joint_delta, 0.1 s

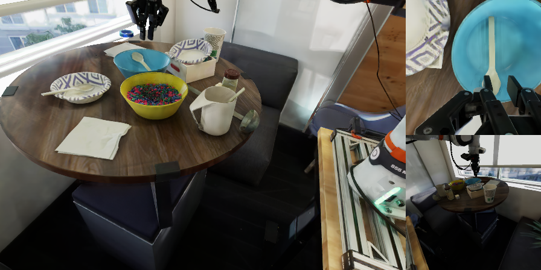R joints 16 47 -40 -62 37 103 0, 767 -66 129, 8 13 -99, 36 92 15, 27. Camera 352 534 364, 22 -71 -66, -92 -38 10

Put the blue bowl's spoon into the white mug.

R489525504533504480520501
